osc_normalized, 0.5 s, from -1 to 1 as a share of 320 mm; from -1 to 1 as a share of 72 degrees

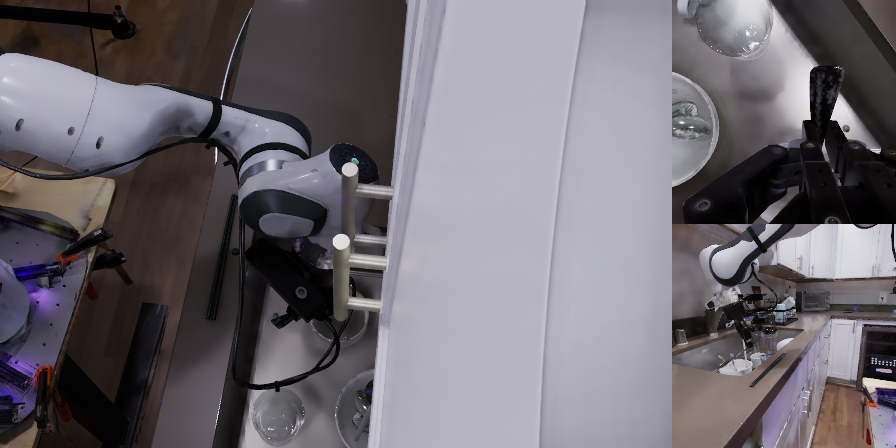R 580 3 33, -23 -23 -95, -78 63 4, 13. Camera 697 -439 1135, -6 48 -87, 99 12 0

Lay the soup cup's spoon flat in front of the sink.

[-0.159, -0.214, 0.103, 0.213, -0.087, 0.382, 0.99]
